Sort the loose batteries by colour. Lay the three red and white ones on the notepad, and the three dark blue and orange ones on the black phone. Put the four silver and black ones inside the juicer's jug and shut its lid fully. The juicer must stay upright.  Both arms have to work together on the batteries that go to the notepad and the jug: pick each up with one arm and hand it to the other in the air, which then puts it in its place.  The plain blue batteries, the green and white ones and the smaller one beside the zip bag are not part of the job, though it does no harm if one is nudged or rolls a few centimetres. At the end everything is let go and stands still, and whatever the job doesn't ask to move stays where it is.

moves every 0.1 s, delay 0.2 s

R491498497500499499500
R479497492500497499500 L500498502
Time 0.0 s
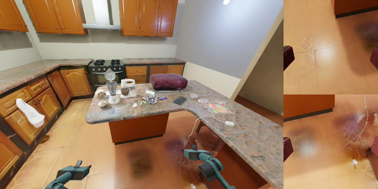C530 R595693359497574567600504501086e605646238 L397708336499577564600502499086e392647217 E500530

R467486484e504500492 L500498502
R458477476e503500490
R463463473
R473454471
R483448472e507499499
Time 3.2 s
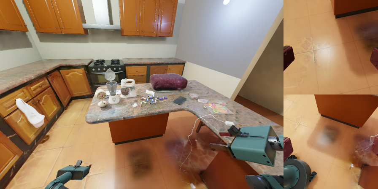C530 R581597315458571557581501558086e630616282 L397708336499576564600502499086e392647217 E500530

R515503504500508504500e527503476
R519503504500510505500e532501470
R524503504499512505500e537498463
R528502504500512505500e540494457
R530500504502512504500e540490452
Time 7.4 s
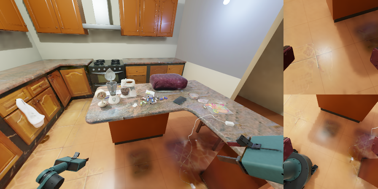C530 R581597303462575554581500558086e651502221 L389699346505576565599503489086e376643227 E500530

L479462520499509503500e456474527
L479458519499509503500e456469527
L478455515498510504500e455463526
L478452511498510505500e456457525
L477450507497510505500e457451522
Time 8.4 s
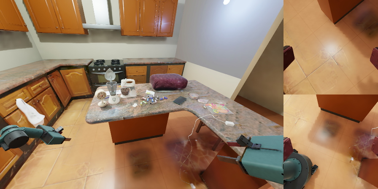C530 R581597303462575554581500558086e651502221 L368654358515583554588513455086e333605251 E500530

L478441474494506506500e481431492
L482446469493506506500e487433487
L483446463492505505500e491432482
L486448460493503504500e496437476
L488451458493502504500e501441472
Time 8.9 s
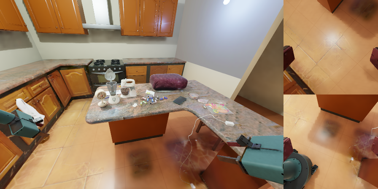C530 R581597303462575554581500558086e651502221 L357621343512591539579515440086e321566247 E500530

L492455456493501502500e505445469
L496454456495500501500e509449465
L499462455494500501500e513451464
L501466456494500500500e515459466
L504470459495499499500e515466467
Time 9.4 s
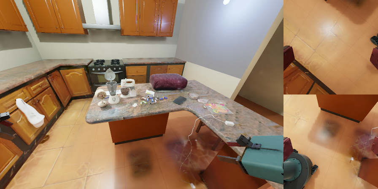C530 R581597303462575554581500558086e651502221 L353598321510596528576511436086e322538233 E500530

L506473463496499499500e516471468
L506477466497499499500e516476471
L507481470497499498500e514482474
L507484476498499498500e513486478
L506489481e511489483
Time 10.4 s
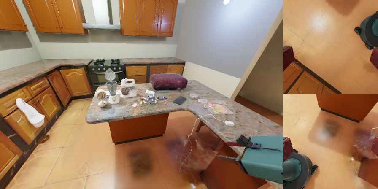C530 R581597303462575554581500558086e651502221 L359577290513598516578500437086e335515208 E500531

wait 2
B505500500
B510500500
B515500500
B518500500
B519500500
B519499500
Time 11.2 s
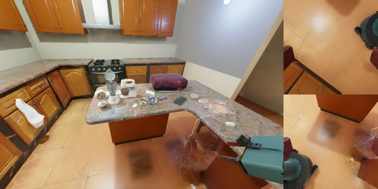C530 R584592305462575554582500558086e654497222 L362572293513598516577500437086e339510211 E500531

B519499500
B518499500
B518499500
B518499500
B519499500
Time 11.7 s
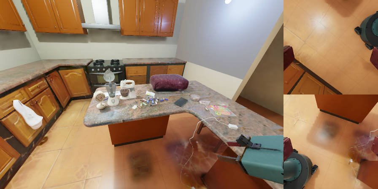C529 R584591304463575555582500557086e652496220 L361571294513598516577500436086e337508212 E500531

B519499500
B519499500
B519498500
B519498500
B519498500
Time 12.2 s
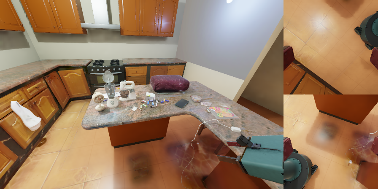C530 R587591301462575554582500557086e656496218 L364571290513598516577500436086e340509208 E500531

B519499500
B518499500
B518499500
B518499500
B519498500
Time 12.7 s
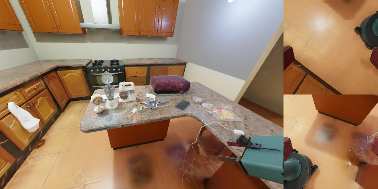C530 R585592304462575554581500558086e655498222 L363573291513598516578500437086e340510209 E500531

B519498500
B519498500
B519498500
B519499500
B519499500
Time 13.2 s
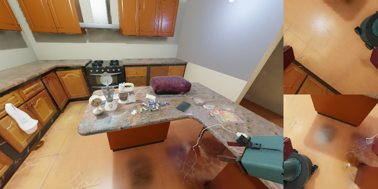C530 R582593305462575554582500558086e652499222 L360574293513598516577500437086e336511211 E500531

B519499500
B518499500
B518498500
B518498500
B519498500
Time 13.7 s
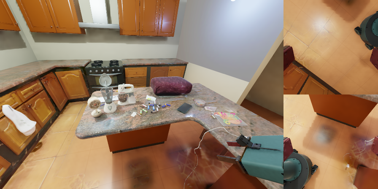C530 R585592302462575554582500558086e655498219 L363573289513598516578500437086e340510207 E500531

B519499500
B519499500
B519499500
B519499500
B519498500
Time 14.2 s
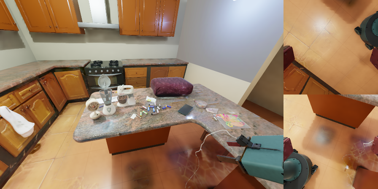C530 R581595305462575554582500558086e651500222 L359575292513598516577500437086e335513210 E500531

B519498500
B518498500
B518499500
B518499500
B519499500
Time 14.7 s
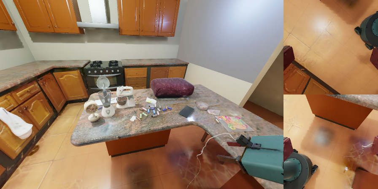C530 R583593304462575554582500558086e653498221 L361573291513598516577500437086e337510209 E500531

B519499500
B519498500
B519498500
B519498500
B519498500
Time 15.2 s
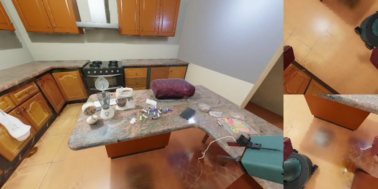C530 R582595302462575554582500557086e652500219 L360575291513598516577500436086e336513209 E500531

B519499500
B518499500
B518499500
B518499500
B519498500
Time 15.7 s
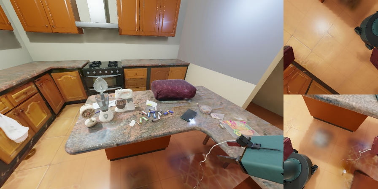C529 R582593304462575554581500558086e652498222 L360573291513598516578500437086e337511209 E500531

B519498500
B519498500
B519499500
B519499500
B519499500
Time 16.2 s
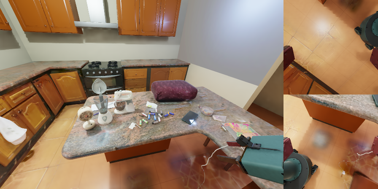C530 R582595303462575554581500558086e653501220 L360576290513598516578500437086e337513207 E500531

B519499500
B519498500
B518498500
B518498500
B518498500
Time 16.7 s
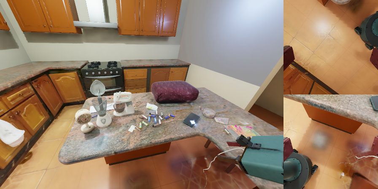C530 R584592305461575553580500559086e656497224 L362572289513598516579500438086e340510206 E500531

B519499500
B519499500
B519499500
B519499500
B519498500
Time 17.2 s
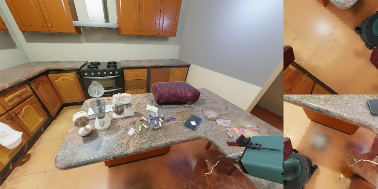C530 R583592305462575554582500558086e653497222 L361572292513598516578500437086e337510210 E500531

B519498500
B519498500
B518499500
B518499500
B518499500
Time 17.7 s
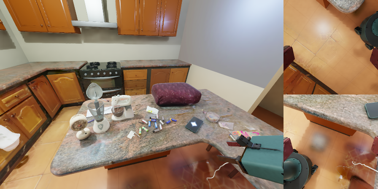C530 R584593305462575554581500558086e654498223 L362573292513598516578500437086e339511209 E500531

B519499500
B519498500
B519498500
B519498500
B519499500
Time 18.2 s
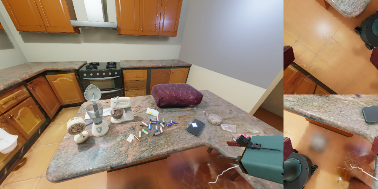C530 R581592302463575555582500557086e650498219 L358573293513598516577500436086e334510211 E500530

B519499500
B519499500
B518499500
B518498500
B518498500
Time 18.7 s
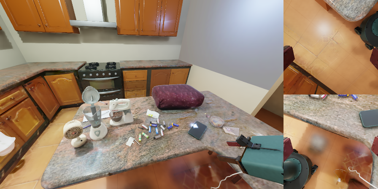C530 R586592301462575554581500558086e656498219 L363573287513598516578500437086e340510205 E500530

B519498500
B519498500
B519499500
B519499500
B519499500
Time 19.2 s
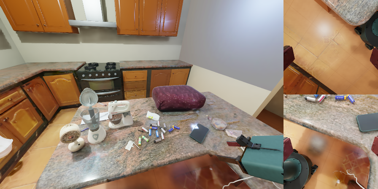C529 R579594301463575555583500556086e647499217 L356574293513598516576500435086e331512211 E500530

B519499500
B519498500
B519498500
B518498500
B518499500
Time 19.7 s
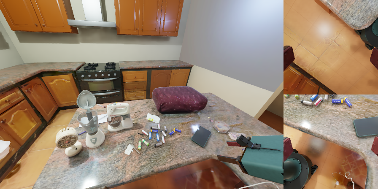C530 R584594306462575554581500558086e654500223 L361575293513598516578500437086e338512210 E500530

B518499500
B519499500
B519499500
B519498500
B519498500
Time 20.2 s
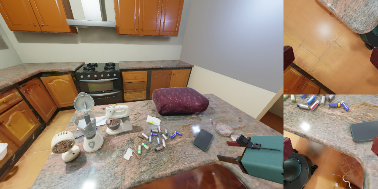C529 R583592304462575554582500558086e653497221 L360572292513598516577500437086e337510209 E500530

B519498500
B519499500
B518499500
B518499500
B518499500
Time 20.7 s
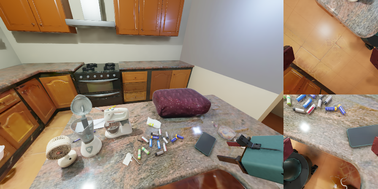C531 R585594302461575554581500559086e657500220 L363575286513598516578500438086e341512203 E500530

B519498500
B519498500
B519498500
B519498500
B519499500
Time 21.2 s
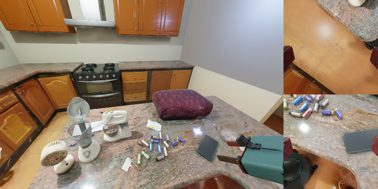C530 R583594305462575554582500558086e653499222 L361574293513598516577500437086e337512211 E500530

B519499500
B519499500
B518499500
B518498500
B518498500
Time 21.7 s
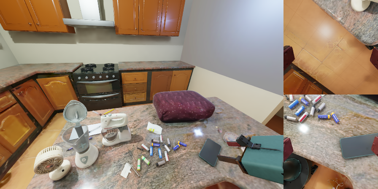C530 R581592302462575554582500558086e651498219 L359573291513598516577500436086e335510208 E500530

B514498500
B509499500
hold
hold
hold
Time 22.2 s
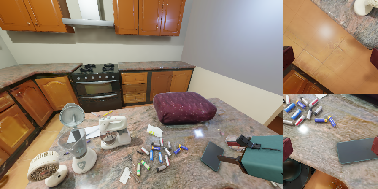C530 R584591305462575554581500558086e654496223 L362571291513598516578500437086e339509209 E500533

hold
E523634
E523634
E508588
E501524
hold
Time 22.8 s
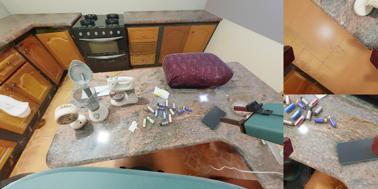C552 R583585294467575557586500551086e646490206 L361565300514598515572500431086e330502220 E504553

hold
R495503507499501499500 L509501500
R490506513498502499500 L519502499500501499500
R480512523492508496500 L538504498503505497500
R472515532486515493500 L554505497505508495500
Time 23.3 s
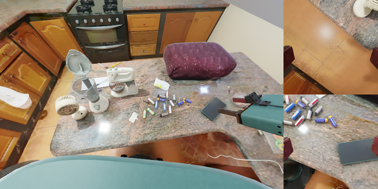C557 R585587299468576556587500550086e648490215 L367566304515598515572500430086e334504224 E505557

R474516530484513492460 L560505496506512492500
R479511521489509495460 L534503498503508495500
R472512526486513496460e459503557 L536504498504508495500
R481510518489510497474 L528503499503506496500
R473513519485513499488 L536504497503508494500
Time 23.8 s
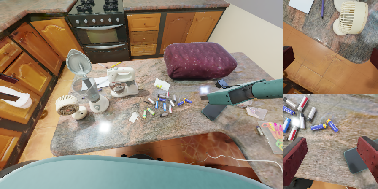C557 R574592314487589544596499529047e622479247 L392568302527594520560500420086e333505228 E505557

R466516532480518497500 L556505497506512491500
R461521533478520498500 L564507496505514489500
R460524531477520500500 L564507496504514489500
R472535522484513501500 L564509496504514489460
R484546511490508501500 L564511495503514489460
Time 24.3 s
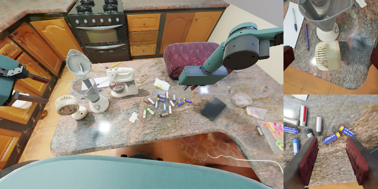C557 R560599327500598518600500502029e609491277 L415570302543587522545501411086e332508236 E505557

R494536504495504500500 L562512495502514489461
R498524500 L562514495501514489479
R500512500 L562517495500514489492
R501503500 L561520495500514488500
L561522494499514488500
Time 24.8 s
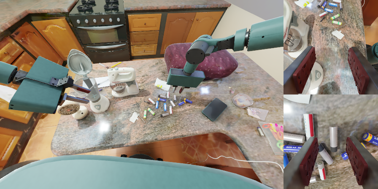C557 R551616334500600501599500487029e599509292 L454575299568573511516501401035e344501260 E505557

L560525494498513489500
L557529494498510492500
L552531493498506495500e552519551
L536523495499503498500
L522517495
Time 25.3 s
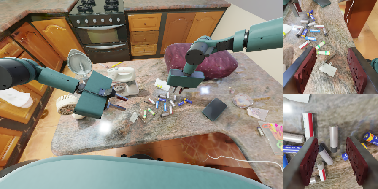C557 R551616334500600501599500487029e599510292 L486587297581558495494500400034e363509292 E505557

L511508498
L503503499
hold
hold
hold
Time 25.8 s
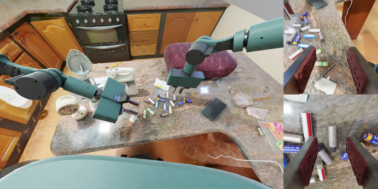C557 R551616334500600501599500487029e599510293 L495592295582557493491500400034e376510300 E505557

R500511499500499500500
R501522499
R501523499500499500500
R500520500
R500514500
R500509499
R500507500
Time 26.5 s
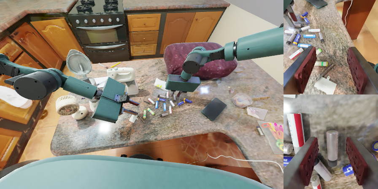C557 R551625334499600501599501489029e598514295 L495592295582557493491500400034e376510300 E505557

R500507500
R500505500500500500488
R500502500500500500488
R500501500500500500485
R500500500500500500488
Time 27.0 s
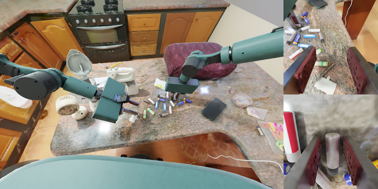C557 R551629334499600501599501489020e598516296 L495593295582557493491500400034e376510300 E505557

R500490500500500500494
R500481499500500500494
R494468495500509500494
R489457490500519500490
R478461482500527500490
